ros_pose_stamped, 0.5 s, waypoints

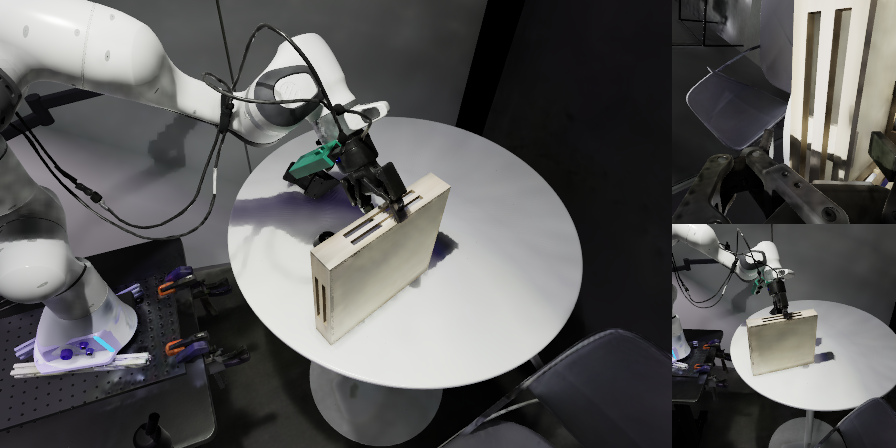R 613 -213 265, 24 -65 -73, -24 68 -69, 78. Camera 341 -648 837, 24 61 -75, 93 -36 0
pose: {position: {x: 0.6134, y: -0.2132, z: 0.2649}, orientation: {x: -0.157, y: 0.915, z: -0.364, w: 0.067}}
gripper: {position: 0.0778}

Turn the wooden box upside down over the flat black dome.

pose: {position: {x: 0.6158, y: -0.2203, z: 0.2531}, orientation: {x: -0.164, y: 0.970, z: -0.177, w: 0.029}}
gripper: {position: 0.0777}
